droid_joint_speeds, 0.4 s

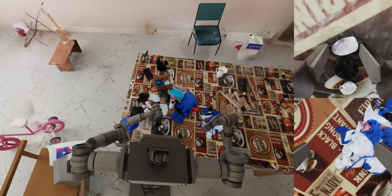R joints 126 -58 -90 -119 42 133 -20, 373 -418 130, 28 0 -96, 62 -76 18, 80. L joints -123 -112 155 -73 -22 105 -129, 421 4 20, 0 0 -100, 84 -54 0, 37. Camera -121 45 1331, 52 3 -86, 6 -100 0

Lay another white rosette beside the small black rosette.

[0.00, 0.00, 0.00, 0.00, 0.00, 0.00, 0.00, 0.00, -0.08, -0.04, -0.04, -0.07, -0.06, 0.17, -0.04, 0.42]
